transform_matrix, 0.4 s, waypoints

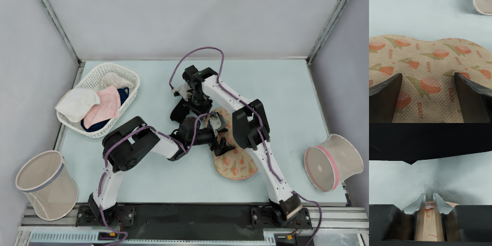R 407 -43 28, 6 12 -99, 84 -54 -2, 14. L 286 -141 70, 25 -95 -18, -96 -27 9, 77. Camera -174 1 963, 51 3 -86, 2 -100 -2
right matrix: 0.542 0.839 0.057 0.407 0.831 -0.544 0.116 -0.043 0.128 -0.015 -0.992 0.028; gripper: 0.014
left matrix: 0.130 -0.960 0.250 0.286 -0.151 -0.268 -0.952 -0.141 0.980 0.086 -0.179 0.070; gripper: 0.077

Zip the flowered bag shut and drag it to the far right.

right matrix: 0.763 0.638 0.098 0.435 0.634 -0.770 0.073 -0.064 0.122 0.007 -0.992 0.019; gripper: 0.013
left matrix: 0.182 -0.955 0.232 0.279 -0.228 -0.271 -0.935 -0.132 0.957 0.118 -0.267 0.043; gripper: 0.078
